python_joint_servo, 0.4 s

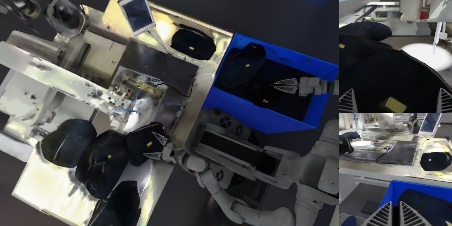R joints -157 9 71 -147 43 -17 59, 225 -402 146, 88 25 -40, 27 -96 0, 9. L joints 63 21 16 -109 -52 55 43, 738 190 78, 89 3 -46, 4 -100 0, 119. Camera 617 174 1462, 7 -14 -99, -91 -42 0
right.servo_j([-2.738, 0.151, 1.241, -2.573, 0.754, -0.290, 1.022])
right.gripper.move(0.009)
left.servo_j([1.107, 0.369, 0.285, -1.911, -0.899, 0.952, 0.752])
left.gripper.move(0.119)

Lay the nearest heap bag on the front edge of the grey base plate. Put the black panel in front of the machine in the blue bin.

right.servo_j([-2.741, 0.171, 1.228, -2.514, 0.714, -0.240, 1.063])
right.gripper.move(0.001)
left.servo_j([1.111, 0.364, 0.287, -1.901, -0.890, 0.947, 0.747])
left.gripper.move(0.120)
